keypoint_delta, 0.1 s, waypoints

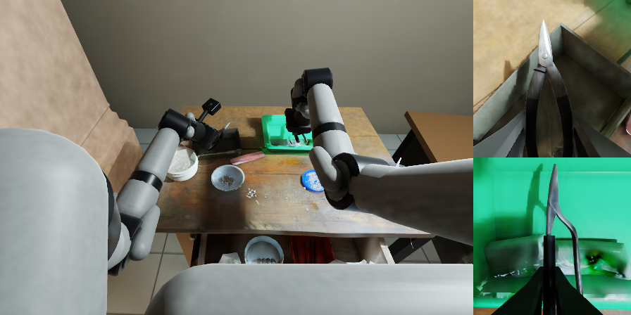R 198 503 597, -2 93 37, 100 1 1, 10. L -77 529 592, 44 74 51, 75 0 -66, 40. Base. Camera 574, 0 72 69, 100 0 0

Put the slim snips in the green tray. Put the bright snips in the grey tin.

R498501505516501501495500500 L501501503494500506508500494 B500500500
